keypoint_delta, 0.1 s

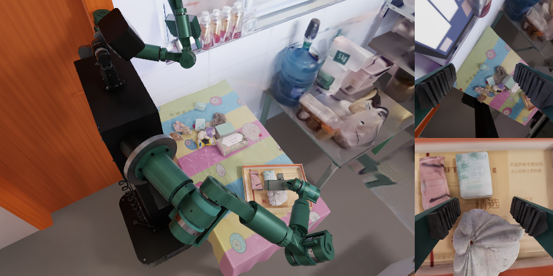R 332 1180 564, 2 91 42, 100 -2 -1, 71. L -83 833 1179, 25 96 12, 89 -18 -42, 80. Camera 1230, 0 81 58, 100 0 0

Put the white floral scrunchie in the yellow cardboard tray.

R500503501504500498495500498 L499500502500500500500500500
